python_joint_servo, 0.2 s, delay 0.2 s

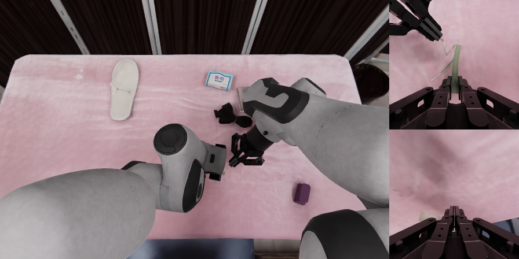R joints 12 22 -11 -128 38 116 -29, 427 -142 73, -39 49 -78, -70 -71 -9, 1. L joints -24 13 -13 -144 -32 167 50, 403 -50 74, 6 -26 -96, -98 17 -11, 10. Camera 217 -14 849, 38 0 -93, 4 -100 1
right.servo_j([0.215, 0.375, -0.201, -2.231, 0.663, 2.025, -0.513])
right.gripper.move(0.001)
left.servo_j([-0.411, 0.226, -0.233, -2.520, -0.562, 2.917, 0.871])
left.gripper.move(0.010)

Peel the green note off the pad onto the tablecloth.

right.servo_j([0.161, 0.428, -0.215, -2.156, 0.636, 1.977, -0.542])
right.gripper.move(0.000)
left.servo_j([-0.262, 0.194, -0.259, -2.567, -0.647, 2.892, 1.076])
left.gripper.move(0.000)
